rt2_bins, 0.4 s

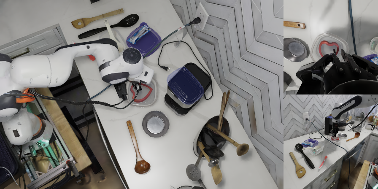R 539 -117 89, 2 4 -100, 16 99 4, 26. Camera 322 -525 1366, 16 25 -95, 84 -54 0

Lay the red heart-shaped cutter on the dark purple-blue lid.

0 129 132 127 127 131 132 180
